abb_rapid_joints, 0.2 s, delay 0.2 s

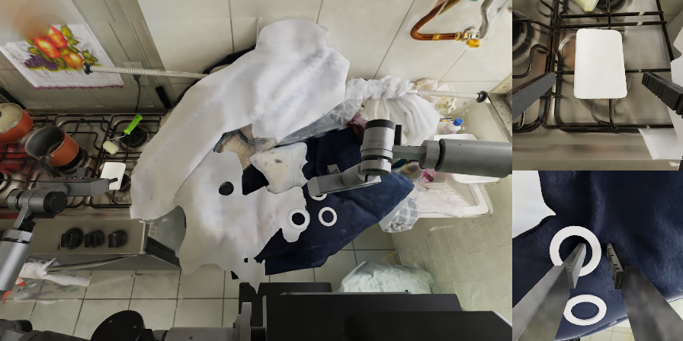R joints 31 101 -22 -75 112 69 68, 389 -59 195, 28 2 -96, 18 -98 3, 24. L joints 36 11 -35 -83 -81 54 -3, 466 718 100, 57 2 -82, 0 -100 -3, 92. Camera 83 159 893, 47 0 -88, 0 -100 0
T_ROB_R: MoveAbsJ [31.0,100.6,-22.4,-74.6,111.9,69.4,68.2], vmax, fine, tool0;
T_ROB_R: g_MoveTo 23.8;
T_ROB_L: MoveAbsJ [35.8,11.1,-35.3,-83.5,-80.7,54.3,-2.5], vmax, fine, tool0;
T_ROB_L: g_MoveTo 91.7;

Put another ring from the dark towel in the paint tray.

T_ROB_R: MoveAbsJ [30.8,100.7,-22.5,-74.7,111.8,69.2,68.4], vmax, fine, tool0;
T_ROB_R: g_MoveTo 9.4;
T_ROB_L: g_MoveTo 91.9;
